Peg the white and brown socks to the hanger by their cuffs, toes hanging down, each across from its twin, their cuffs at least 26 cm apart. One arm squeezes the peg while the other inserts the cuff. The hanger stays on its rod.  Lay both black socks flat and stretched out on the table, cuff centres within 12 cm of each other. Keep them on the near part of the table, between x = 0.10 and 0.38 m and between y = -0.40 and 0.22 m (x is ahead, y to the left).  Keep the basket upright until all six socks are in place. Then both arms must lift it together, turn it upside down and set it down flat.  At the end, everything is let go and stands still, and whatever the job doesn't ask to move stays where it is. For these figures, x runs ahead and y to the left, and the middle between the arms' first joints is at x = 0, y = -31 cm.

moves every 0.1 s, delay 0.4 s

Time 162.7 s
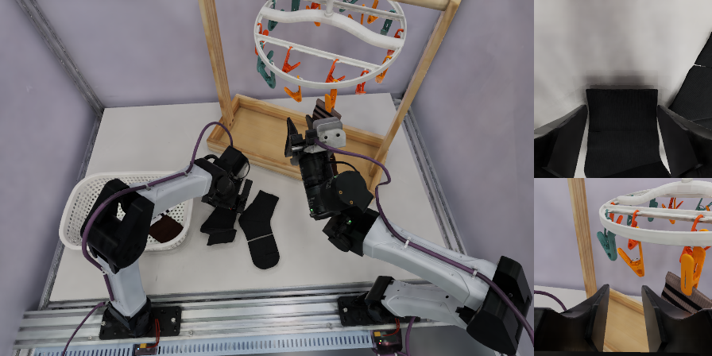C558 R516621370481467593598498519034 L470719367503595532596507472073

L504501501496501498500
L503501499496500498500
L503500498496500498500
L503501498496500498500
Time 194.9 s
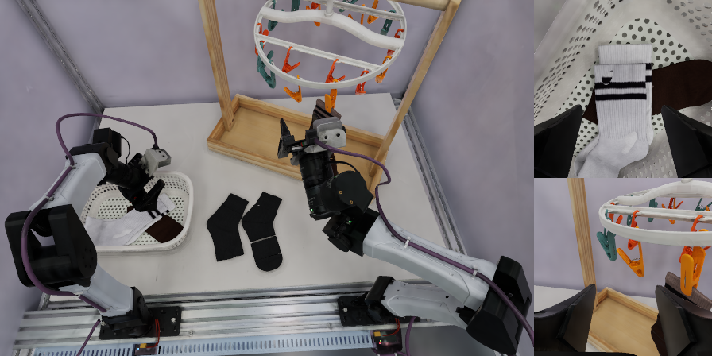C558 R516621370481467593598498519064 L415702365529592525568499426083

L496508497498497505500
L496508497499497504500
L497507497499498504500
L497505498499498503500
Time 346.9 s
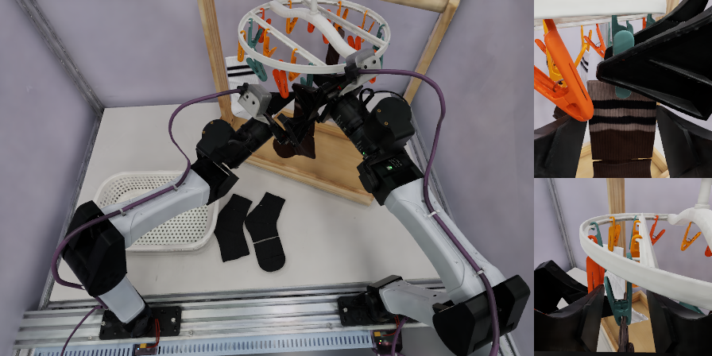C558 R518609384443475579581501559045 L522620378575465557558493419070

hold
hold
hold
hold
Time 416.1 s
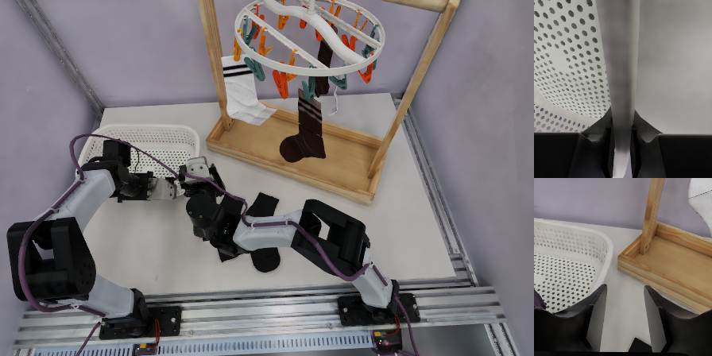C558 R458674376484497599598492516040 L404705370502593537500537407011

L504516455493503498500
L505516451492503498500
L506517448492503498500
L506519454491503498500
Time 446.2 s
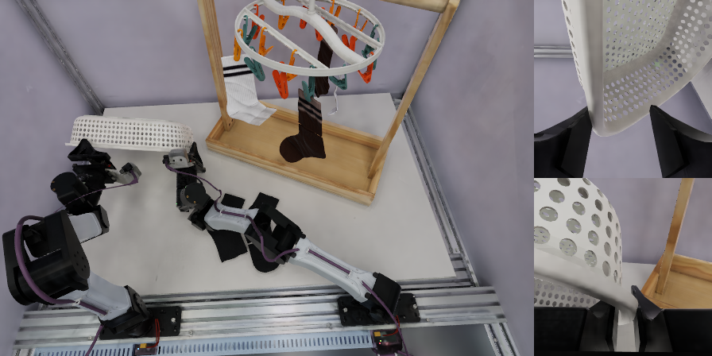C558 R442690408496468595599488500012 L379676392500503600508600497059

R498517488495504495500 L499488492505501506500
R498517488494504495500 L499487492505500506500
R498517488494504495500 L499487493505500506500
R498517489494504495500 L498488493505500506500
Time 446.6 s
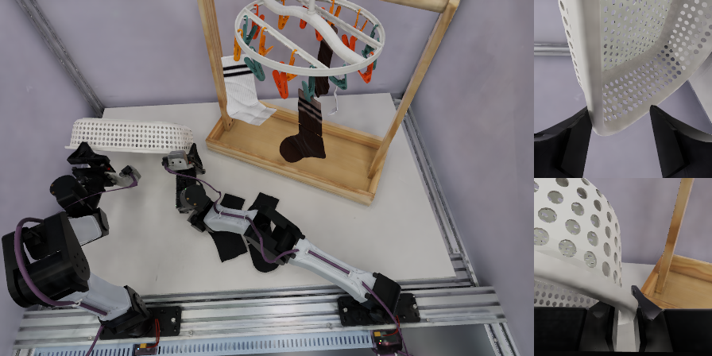C558 R442690407496467594599488500013 L379677390500503600508600497059

R498517489494504495500 L499487494505500505500
R498517489494504495500 L499486496505500505500
R499517490494504495500 L500486498505500504500
R499516492495503495500 L500487500504501503500
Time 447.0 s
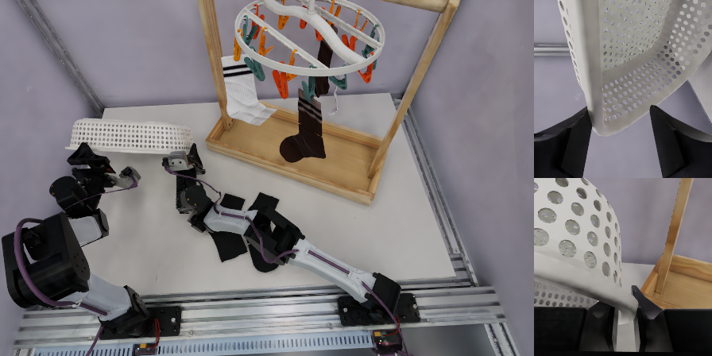C558 R442690407496467594599488500013 L379677389500503600507600497059

R499516494495503494500 L499489500503500502500
R498516494495502494500 L499491501503500501500
R498515494495502494500 L498492501
R497515495495502493500 L498494501
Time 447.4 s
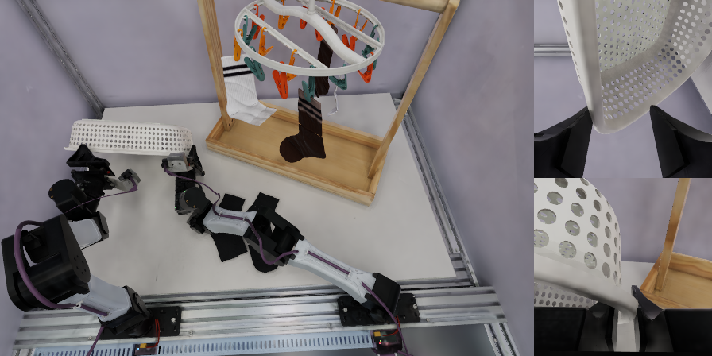C558 R442690406497467595599489499013 L379677388500502600505600498059

R497515495496502493500 L498495501
R497514495496501492500 L498496501
R496514495496501492500 L498496501
R496514495496501492500 L498497501
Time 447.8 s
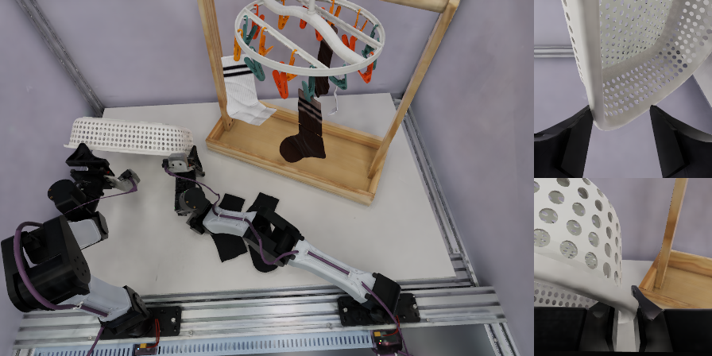C558 R442690406499468595600490498013 L379676388501501600504600499059

R496514495496501492500 L498497501
R496514495496501492500 L498497501
R496513496496501492500 L498498501
R496513496496501492500 L498498501
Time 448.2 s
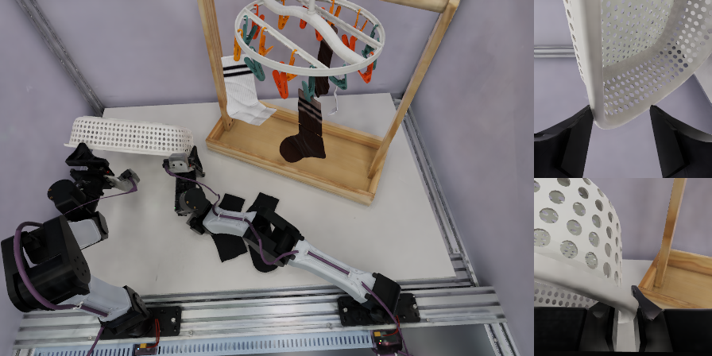C558 R442691406499468595600491498013 L379675388501500600503600500059

R496513496496501492500 L498498501
R496513496496501492500 L499498501
R496513496496501492500
R496513496496501492500
R496513496496501492500
R496513496496501491500
R495511497496500491500 L500498500501500500500
R494510497496500491500 L500495501503501500500
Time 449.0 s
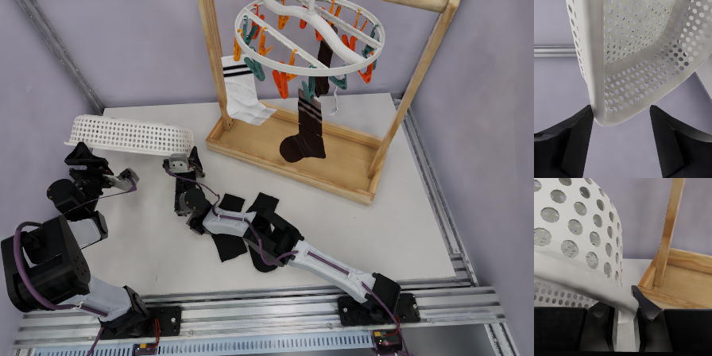C558 R442691405500469595600491497013 L379674388501499600503600501059

R492507498496500491500 L500491503506501500500
R491505499497500490500 L499488505508502500500
R489502500497500490500 L497490508509502500500
R489501500498500490500 L496492510508502500500
R489500500498499490500 L497493510508502500500
R489499501498498490500 L499493509507503500500
R490498501499498491500 L499493508507503501500
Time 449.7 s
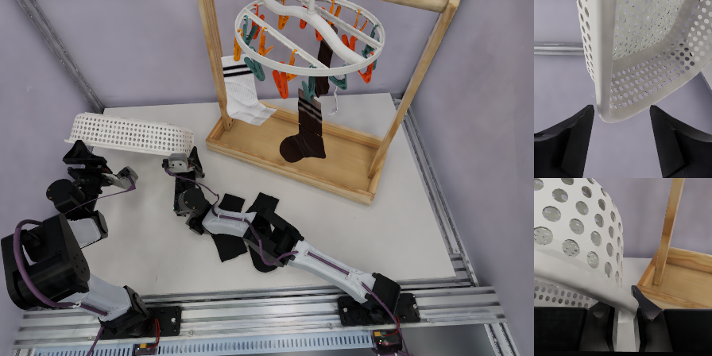C558 R442691405501470595600491497012 L378672389501495600504600505059

R489497501499498491500 L499495508506503501500
R490497501499498492500 L500496507505503501500
R491497500500498492500 L502498505504503501500
R492498500500498493500 L503499502502503501500
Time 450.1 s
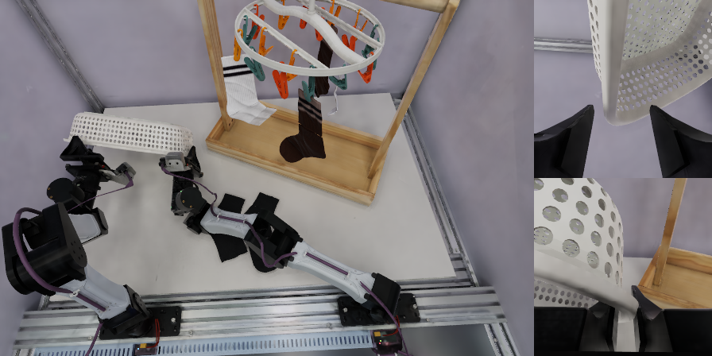C558 R441690405501471596599489496012 L376670392500488599504599512059

R493498499500498493500 L504500501
R493499499500498494500 L504502501
R493499499500498494500 L504502501
R493499499500498494500 L503502501
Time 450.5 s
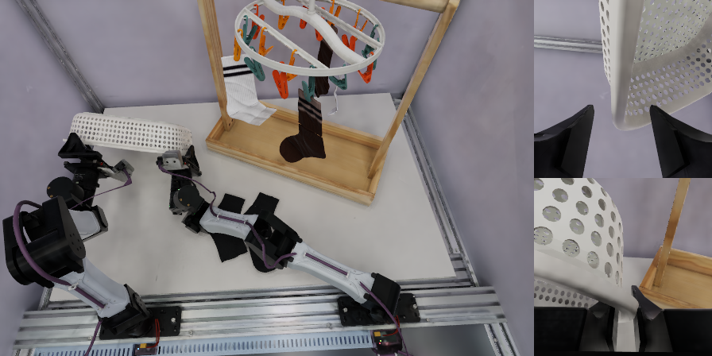C558 R440690406501471596599487496012 L375669393501484599504599516059

R494498499500498494500 L502503501
R494499499500498494500 L501502500
R494499499500498495500
R494499499500498495500
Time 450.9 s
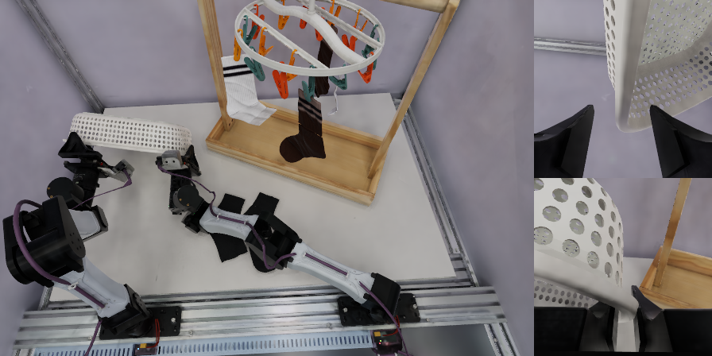C558 R440690406500471596599487496012 L376669394502483598504598517059

R494499499500498495500
R494499499500498494500 L500500503500499500495
R494499499500498494500 L500499506500499500495
R494499499500498495500 L500499508500499500495
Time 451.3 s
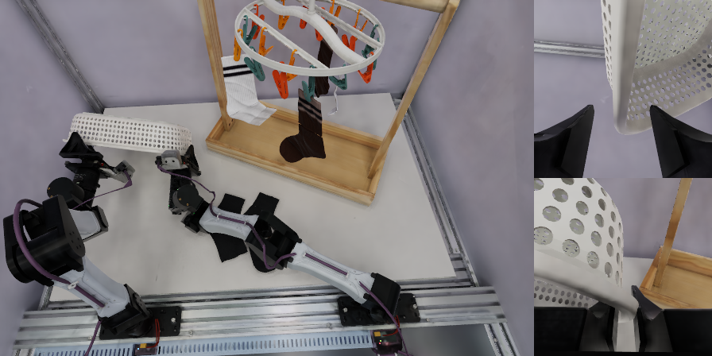C558 R440690406500472596599486496012 L376669394504483599504599517059

R494499499500498495500 L500500506500499500495
R494499499500498495500 L500502504499499499495
R494499499500498494500 L501504502499499499495
R494499499500498494500 L502503502499499499495
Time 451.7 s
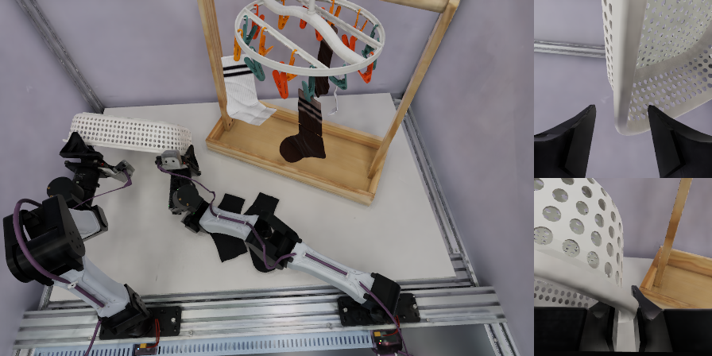C558 R440690406500472596599486496012 L376669394504483598504598517055

R494499499500498495500 L501503502499499499495
R494499499500498495500 L502502502499499499495
R494499499500498495500 L501502502499499499495
R494499499501498495500 L500502501499499499495
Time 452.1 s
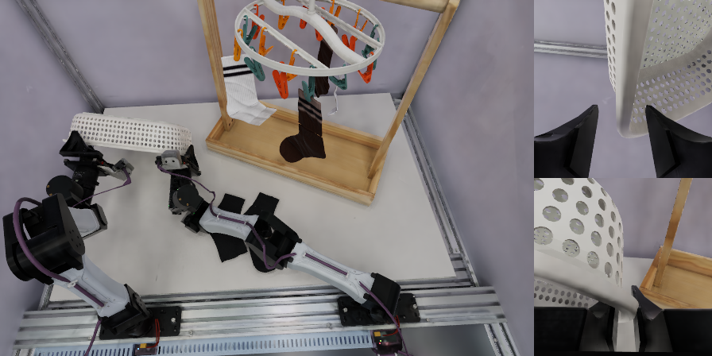C558 R440690406500472596599486496012 L375668395504482598503598518049

R494499499500498495500 L499502501499499500495
R494499499500498495500 L498502500499499500495
R494499499500498495500 L499502500499500500495
R495499499500498495500 L500501500500500500495
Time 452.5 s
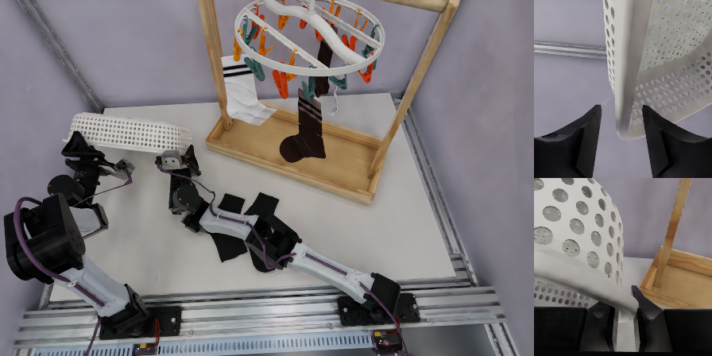C558 R440690406500472596599486496012 L376668395504482598504598518043

R495499499500498495500 L500500500500500500495
R495499499500498495500 L500500500500500500495
R494499499500498494500 L500500500500500500495
R494499499500498494500 L501500500500500500495
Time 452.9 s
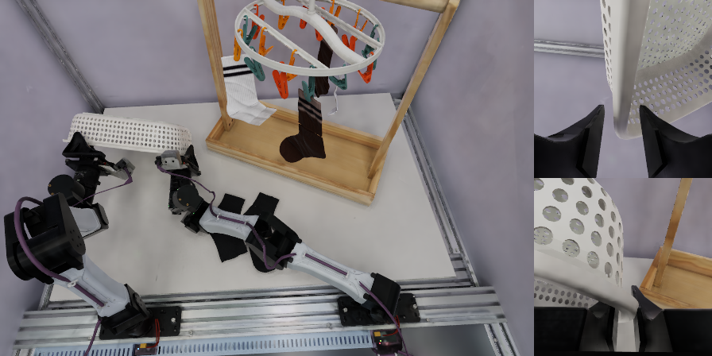C558 R440690406500471596599486495012 L376669396503483599504598517036

R494499499500498494500 L500500500500500500495
R494499499500498495500 L500500500500500500495
R494499499500498495500 L501500500500500500495
R494499499500498495500 L501500500500500500495
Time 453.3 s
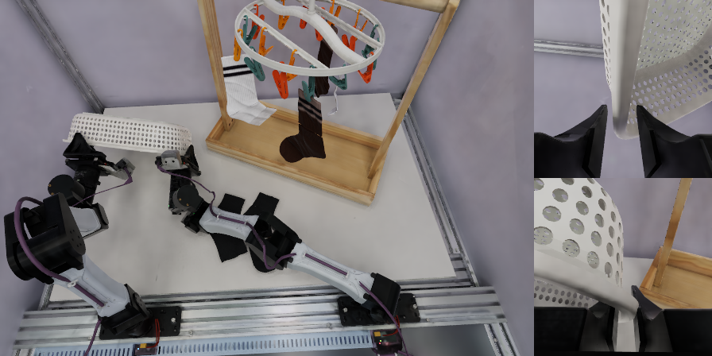C558 R440690406500471596599486495012 L376669396503483599504599517030

R494499499500498495500 L501500500500500500495
R494499499500498495500 L500500500500500500495
R494499499500498495500 L500500500500500500495
R494499499500498494500 L500500500500500500495
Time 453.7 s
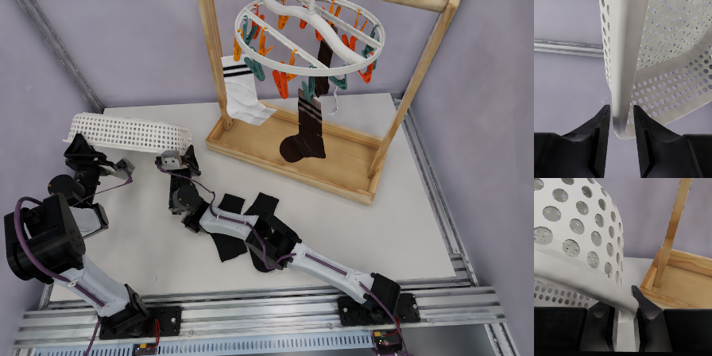C558 R440690406500471596599486495012 L376669396503483599504598517024

R494499499500498494500 L500500500500500500495
R495499499500498495500 L500500500500500500495
R494499499500498495500 L500500500500500500495
R494499499500497495500 L500500500500500500495
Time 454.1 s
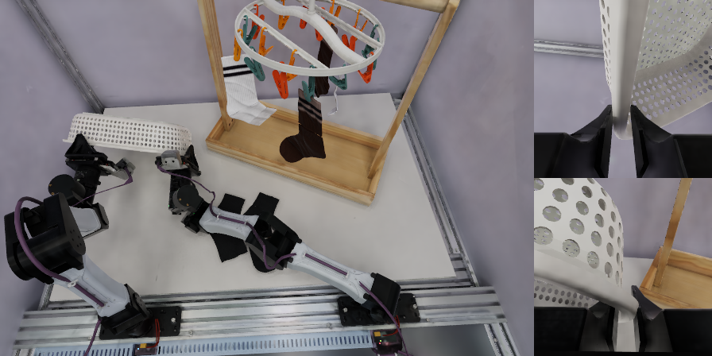C558 R440690406500471596599486495012 L376669396503483599504598517017

R494499499500498494500 L500500500500500500495
R494499499500498494528 L500500500500500500495
R494499499500498495528 L500500500500500500508
R495497499501498496522
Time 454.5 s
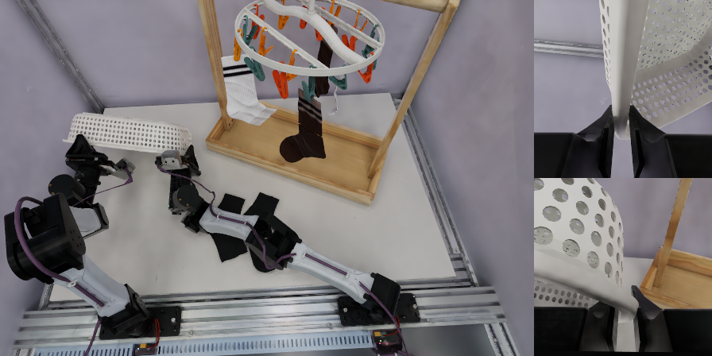C558 R440690406500471596599486495012 L376669396503483599504599517014

R497480499505497502500
R500464501507497507500
R501461501508497509500
R501462501507498509500
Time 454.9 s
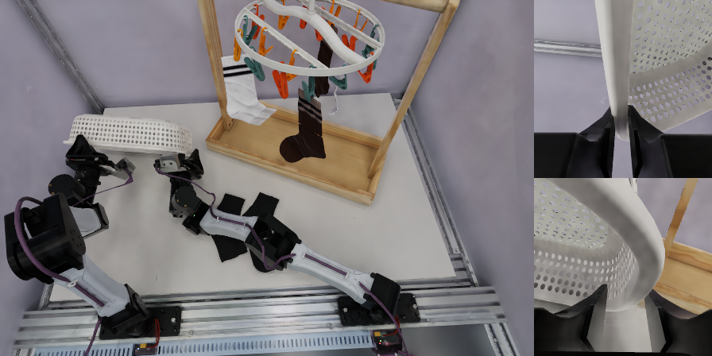C558 R439698406499477597597476496039 L376669396502483599504599516012

R502458502507499510500
R502461502506499509500
R501467495504499509500
R500477488502499507500
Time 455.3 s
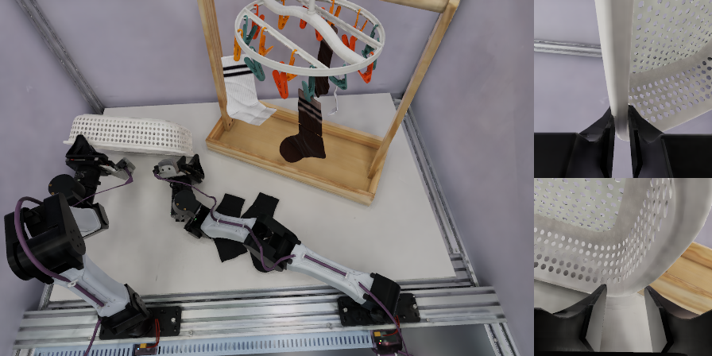C558 R438702405496478597596472498040 L376669396502483599504599516012

R502495477497499505500
R502515470492499503500
R503525462489498502500
R506521458488498505500
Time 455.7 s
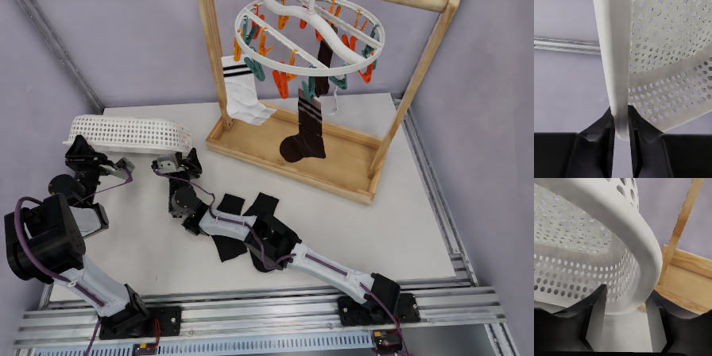C558 R438693405496473596598478498040 L375669396501483599504599517012

R515511460487498506500
R524502464487499507500
R522503476490500506500
R527500477488499504500
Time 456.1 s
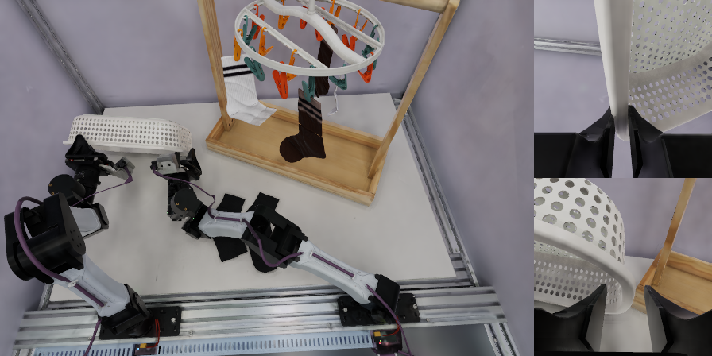C558 R439686397494475597598482502040 L375669396501483599504599517012

R531505475486498500500
R539509468483495496500
R539497465483494498500
R525504475487496498500
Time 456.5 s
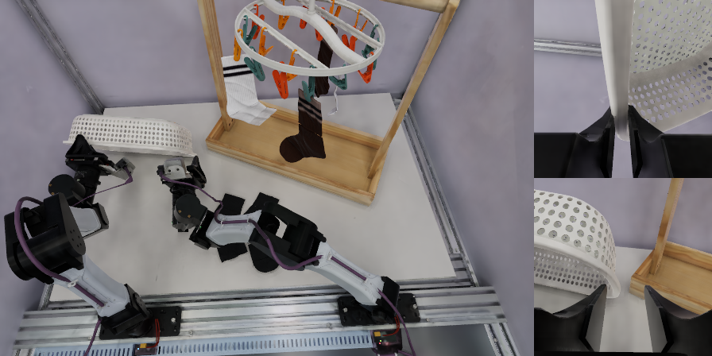C558 R445677387491481598599491508040 L375669396502483599504599517012

R510520485490498496500
R499541495491499492500
R495558498491500488500
R496556498492501488500
